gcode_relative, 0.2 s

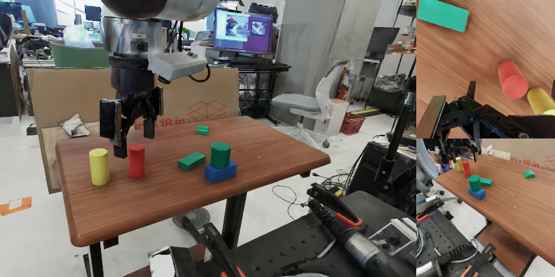R 532 200 59, 0 0 -100, -66 75 0, 83. Camera 112 310 273, 78 -49 -40, -50 -86 9

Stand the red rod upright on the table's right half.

G91 G1 X-0.4 Y-0.3 Z-0.2 A-0.1 B0.0 C0.1 S43.4
